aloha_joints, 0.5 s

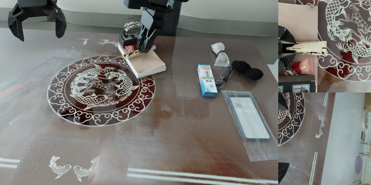R joints 9 -10 -17 -115 9 44 41, 472 -337 191, 78 23 -58, 28 -96 0, 94. L joints -40 20 -82 -98 71 61 36, 269 -67 50, 17 -29 -94, -87 -50 -1, 19. Camera 893 -14 493, -66 -7 -75, -11 99 1
[-0.697, 0.350, -1.430, -1.714, 1.231, 1.072, 0.628, 0.20, 0.162, -0.170, -0.296, -2.008, 0.158, 0.774, 0.710, 1.00]

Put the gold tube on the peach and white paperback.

[-0.694, 0.344, -1.442, -1.698, 1.212, 1.056, 0.612, 0.36, 0.162, -0.170, -0.296, -2.008, 0.158, 0.774, 0.710, 1.00]
